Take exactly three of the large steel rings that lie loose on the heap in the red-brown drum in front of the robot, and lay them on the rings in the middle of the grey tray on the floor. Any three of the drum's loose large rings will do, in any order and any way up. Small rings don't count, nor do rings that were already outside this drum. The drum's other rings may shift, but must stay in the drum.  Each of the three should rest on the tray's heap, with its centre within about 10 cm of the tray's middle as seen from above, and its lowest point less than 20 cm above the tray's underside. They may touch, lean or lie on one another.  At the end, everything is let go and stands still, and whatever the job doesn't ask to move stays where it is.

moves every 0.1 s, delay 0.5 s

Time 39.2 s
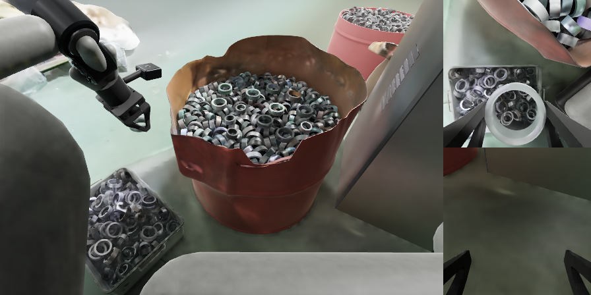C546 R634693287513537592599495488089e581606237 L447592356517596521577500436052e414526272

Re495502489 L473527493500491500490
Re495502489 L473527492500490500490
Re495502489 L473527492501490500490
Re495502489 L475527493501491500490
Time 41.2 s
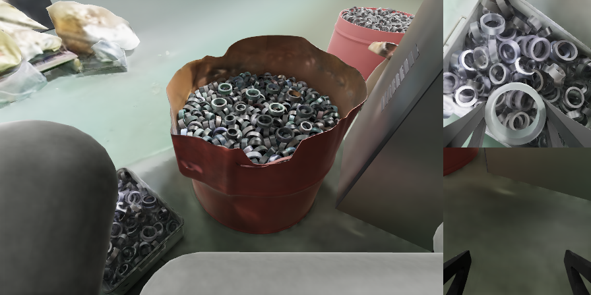C546 R634693287513537592599495488089e581606237 L401647343503593537600500492052e410545264

Re495502489 L499517501502497500490
Re495502489 L496517503502496501490
Re495502489 L496517503502496501490
Re495502489 L500513501
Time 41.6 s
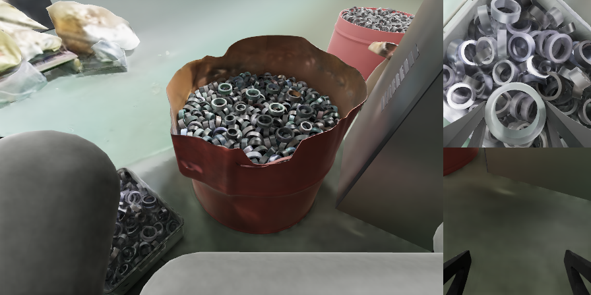C546 R634693287513537592599495488089e581606237 L397661342499591541600499504052e412554265

Re495502489 L500511500501498500490
Re495502489 L498508502
Re495502489 L499508503
Re495502489 L499507503502499500490
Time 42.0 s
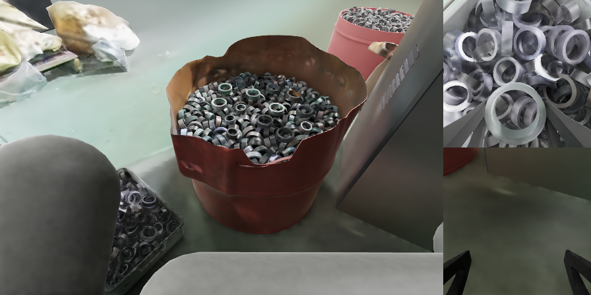C546 R634693287513537592599495488089e581606237 L396668342497590543600500508052e414561266

Re495502489 L499507503
Re495502489 L499508501501498500490
Re495502489 L501507501
Re495502489 L501503502
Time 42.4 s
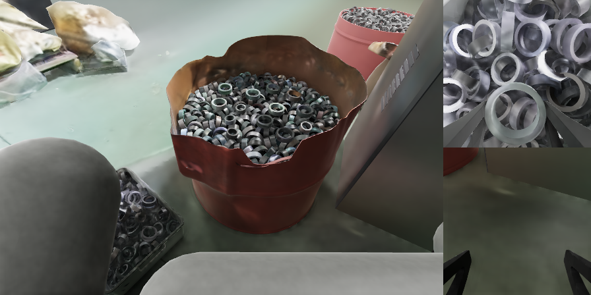C546 R634693287513537592599495488089e581606237 L396672341496590543599500510052e416565266

Re495502489 L499500503
Re495502489 L498499503
Re495502489 L498499503
Re495502489 L499500502
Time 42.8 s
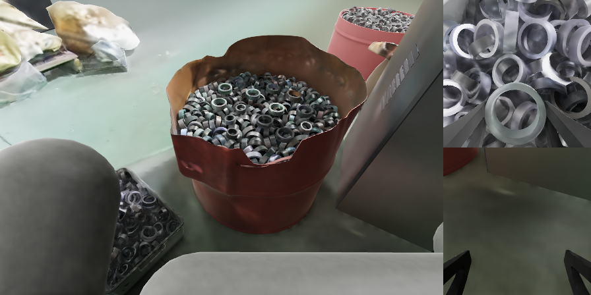C546 R634693287513537592599495488089e581606237 L396675341495590543599500512052e417567267

Re495502489 L499499502
Re495502489 L499499502
Re495502489
Re495502489
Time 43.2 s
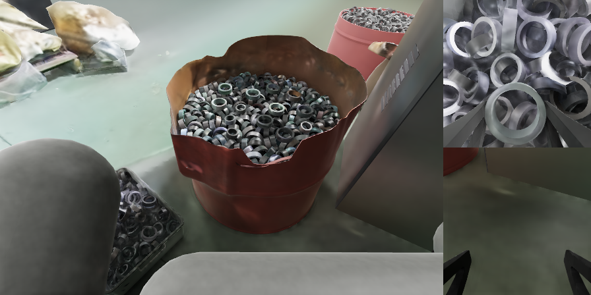C546 R634693287513537592599495488089e581606237 L396675342495590544599500512052e417567267

Re495502489
Re495502489
L500504500
L500506500
L501508500
Re495502489 L503509500
Re495502489 L502509500
Re495502489 L502509499
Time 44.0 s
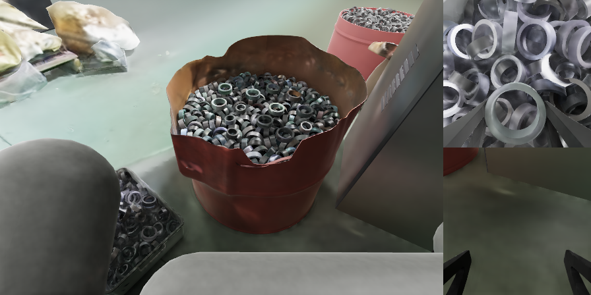C546 R634693287513537592599495488089e581606237 L396675342494590544599500512052e417568267

Re495502489 L503508500
Re495502489 L503509500
Re495502489 L503509500
Re495502489 L503509500
